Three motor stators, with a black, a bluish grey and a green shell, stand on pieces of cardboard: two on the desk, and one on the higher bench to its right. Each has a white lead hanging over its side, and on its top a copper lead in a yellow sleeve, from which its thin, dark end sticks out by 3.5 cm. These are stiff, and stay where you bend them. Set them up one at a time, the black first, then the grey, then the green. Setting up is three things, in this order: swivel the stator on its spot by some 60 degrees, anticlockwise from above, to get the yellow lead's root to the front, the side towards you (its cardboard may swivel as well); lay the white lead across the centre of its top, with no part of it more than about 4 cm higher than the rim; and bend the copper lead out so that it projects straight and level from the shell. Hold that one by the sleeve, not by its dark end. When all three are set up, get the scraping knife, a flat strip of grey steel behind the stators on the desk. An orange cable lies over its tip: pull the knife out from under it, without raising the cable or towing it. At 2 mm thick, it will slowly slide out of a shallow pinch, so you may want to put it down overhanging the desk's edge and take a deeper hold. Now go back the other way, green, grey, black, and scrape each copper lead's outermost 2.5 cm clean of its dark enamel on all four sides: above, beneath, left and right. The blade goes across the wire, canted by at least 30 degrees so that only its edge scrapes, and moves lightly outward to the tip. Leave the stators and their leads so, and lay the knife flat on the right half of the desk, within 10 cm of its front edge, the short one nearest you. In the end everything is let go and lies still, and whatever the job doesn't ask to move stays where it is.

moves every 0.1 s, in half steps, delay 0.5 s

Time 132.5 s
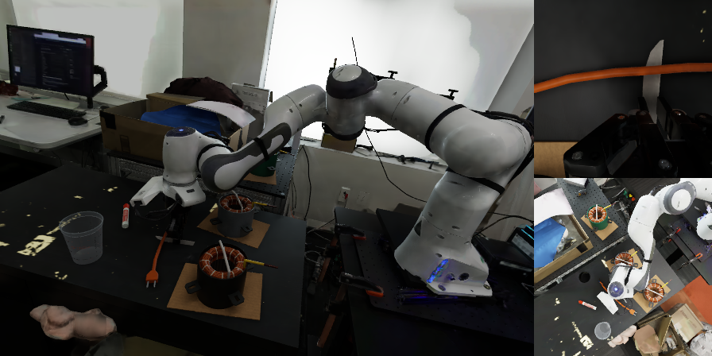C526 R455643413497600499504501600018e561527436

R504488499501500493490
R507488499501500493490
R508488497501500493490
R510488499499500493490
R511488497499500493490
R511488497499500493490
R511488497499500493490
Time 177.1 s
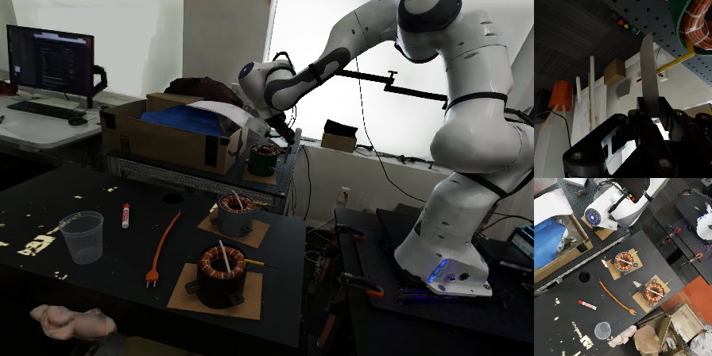C526 R539582509559572536449498586019e593474437

R534498514501500493490
R540498514501500493490
R545496511501498493490
R548496509501498493490
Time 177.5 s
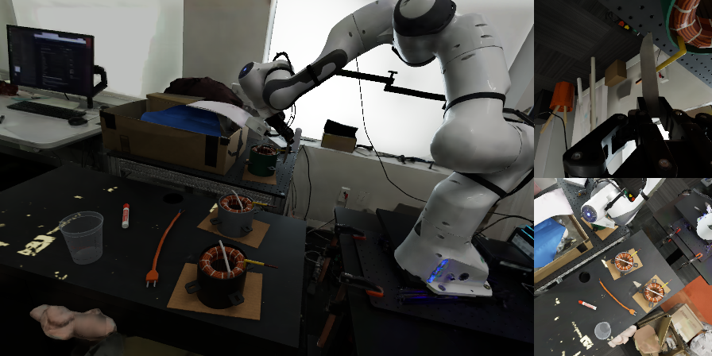C526 R539582512559572535450499586019e592476439

R548494506501496493490
R548492506503496494490
R548490506501494496490
R551488506503494497490
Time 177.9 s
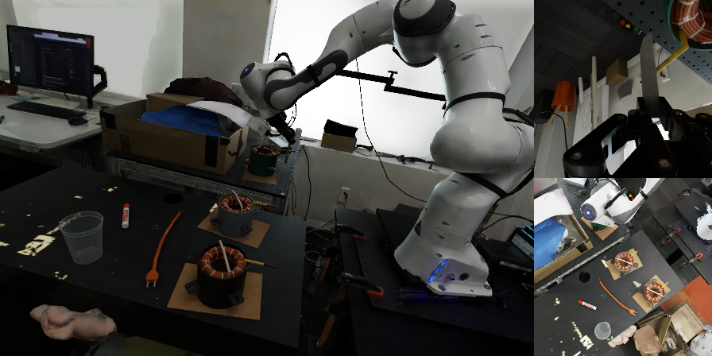C526 R541583513560572534451500587019e593476439

R551488509503494497490
R552488510504494496490
R545490517503494494490
R548488526503494492490
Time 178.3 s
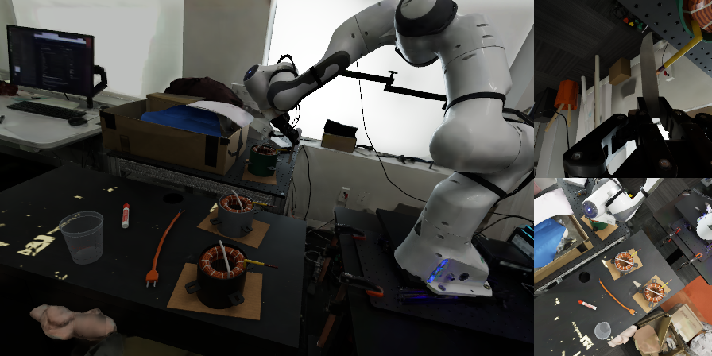C526 R545583514561572533452501588019e595476440

R532490530503494494490
R517492528503494494490
R490492521504494496490
R469494517504494496490
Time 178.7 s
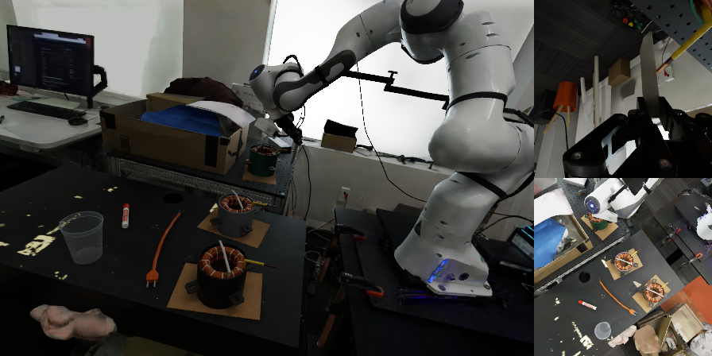C526 R549583515560573533452500588019e597474439

R446496514503494494490
R432502511503496494490
R436504513501498493490
R445508513500498492490
